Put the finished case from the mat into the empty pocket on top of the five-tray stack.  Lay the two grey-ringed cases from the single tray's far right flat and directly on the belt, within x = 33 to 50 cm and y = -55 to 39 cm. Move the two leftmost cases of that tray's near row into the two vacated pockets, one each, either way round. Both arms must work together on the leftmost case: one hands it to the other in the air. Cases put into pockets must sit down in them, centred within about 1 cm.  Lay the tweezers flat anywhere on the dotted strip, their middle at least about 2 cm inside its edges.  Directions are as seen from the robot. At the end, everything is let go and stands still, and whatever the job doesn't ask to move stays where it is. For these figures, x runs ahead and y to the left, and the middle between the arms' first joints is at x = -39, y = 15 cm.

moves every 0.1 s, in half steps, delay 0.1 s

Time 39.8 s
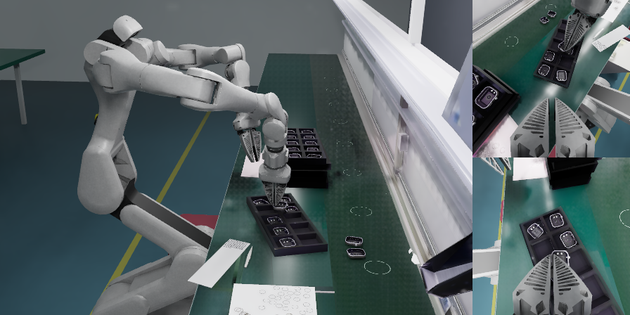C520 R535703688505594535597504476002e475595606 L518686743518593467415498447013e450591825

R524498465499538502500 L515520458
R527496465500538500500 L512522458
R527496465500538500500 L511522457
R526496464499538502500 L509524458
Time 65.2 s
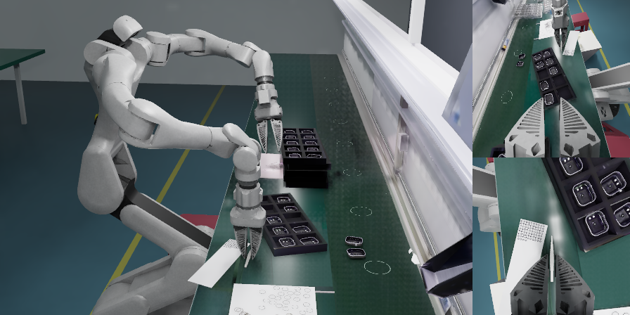C520 R512718624503599510598499482013e439608581 L534671729508585448402517513038e459575823

R497498500500500500495
R500498500500500500495
R500500500500500500495
R500500500500500500495
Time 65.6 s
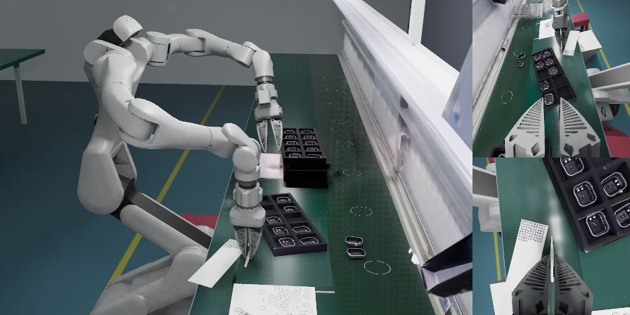C520 R512718624503599510598499483008e438608581 L534671729508585448402517513038e459575823

R500500500500500500495
R501500498500500500507
R501492498
R500484500
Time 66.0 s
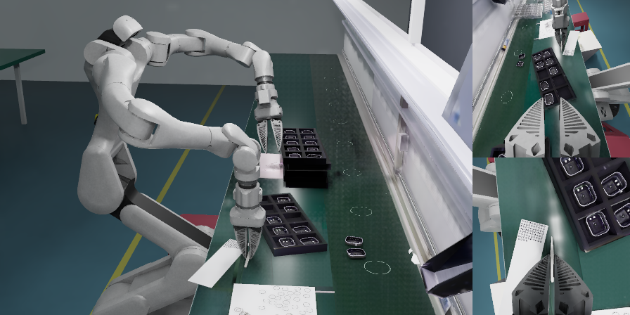C520 R512717624503599510598499483008e438608580 L534671729508585448402517513038e459575823

R500460500
R503442500
R508456497
R511480496
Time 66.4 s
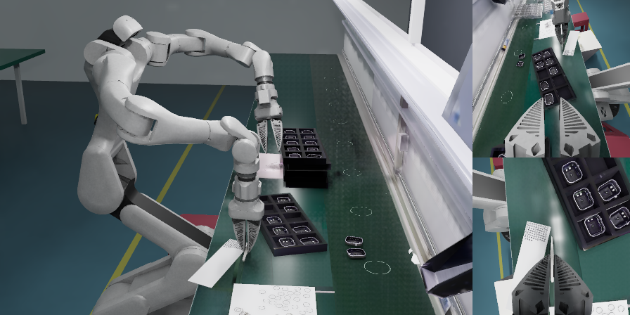C520 R511711625502599510599500483008e438606580 L534671729508585448402517513038e459575823

R507494498
R506494500
R507494498
R507494498
R506496500
hold
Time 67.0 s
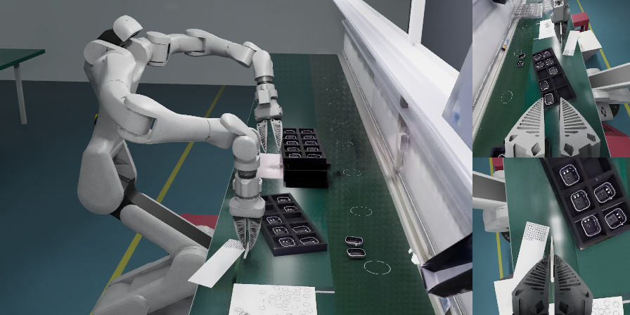C520 R512710624502599510598500483008e438605579 L534671729508585448402517513038e459575823

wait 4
R471502512500512500500
R445504524500522500500
R434508525500522503500
R442512519500520503500
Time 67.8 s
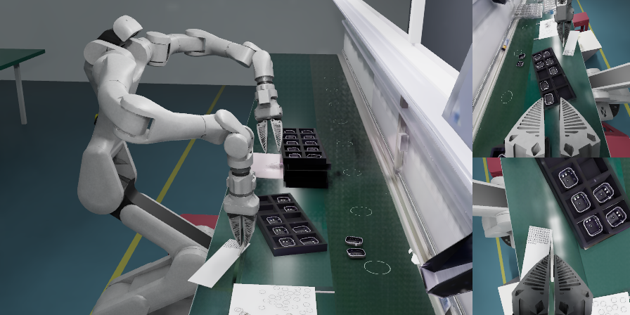C520 R505709628504599510596499472008e435606579 L534671729508585448402517513038e459575823

R451514514499518502500
R454516511499514502500
R462512510500510503500
R475518505500506503500
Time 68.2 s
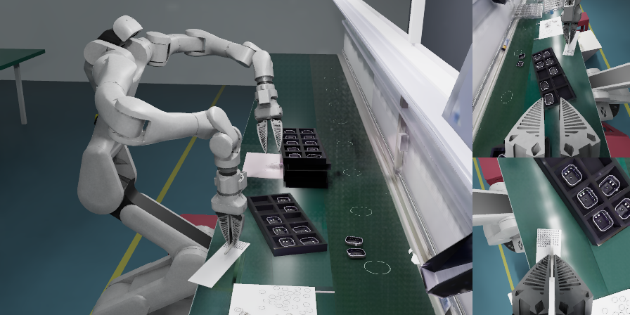C520 R499711630505599510593499463008e433607578 L534671729508585448402517513038e459575823

R489520501
R492520501
R493518502
R493518502
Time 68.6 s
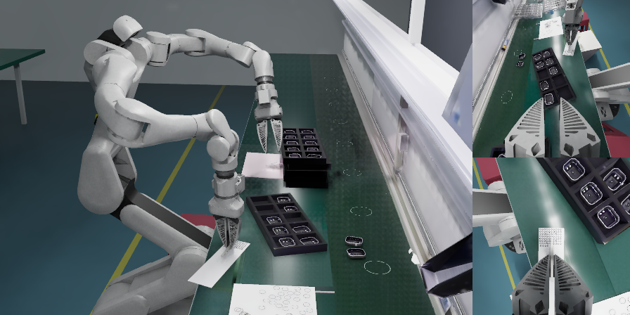C520 R498713630505599509592499461008e432608578 L534671729508585448402517513038e459575823

R493514502
R493514502
R493516502
R493516502
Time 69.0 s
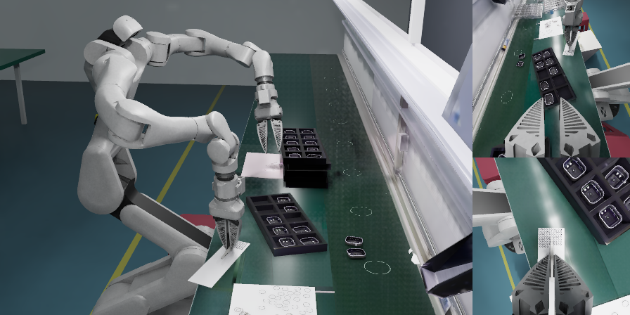C520 R498715630505599509592499461008e432608579 L534671729508585448402517513038e459575823

R492510501
R492508501
R494506500
R494506500
R493506502
